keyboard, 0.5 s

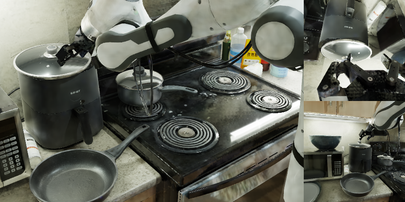R -245 463 1060, -55 71 44, -62 0 -78, 79. Camera 791, 0 50 87, 100 0 0

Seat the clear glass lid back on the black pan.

> a21 r2 w52 i2 e2 j2
